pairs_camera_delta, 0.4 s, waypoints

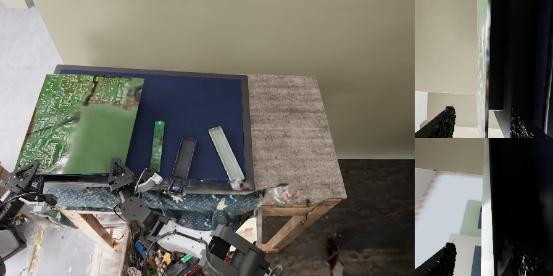R -257 77 879, -42 -81 41, 0 45 89, 45. L -480 86 873, 39 -79 48, -4 50 86, 46. Camera 969, 5 -52 -85

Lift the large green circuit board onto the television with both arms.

R: position x=-32 y=+40 z=-25 rotation rx=-0.2 ry=-2.3 rz=-4.3 grip=+1 | L: position x=-72 y=+25 z=-20 rotation rx=+0.6 ry=-5.3 rz=-9.0 grip=+1
